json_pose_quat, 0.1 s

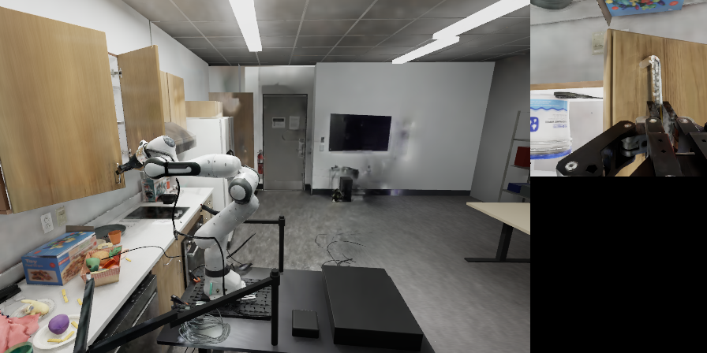R 487 -22 596, 87 -12 -47, 14 99 0, 9. Camera -377 1211 887, 9 -97 -23, -100 -10 0
{"arm": {"position": [0.487, -0.022, 0.596], "rotation": [0.513, 0.058, 0.856, -0.038], "gripper": 0.009}}

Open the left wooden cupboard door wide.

{"arm": {"position": [0.450, 0.005, 0.597], "rotation": [0.513, 0.077, 0.854, -0.049], "gripper": 0.000}}
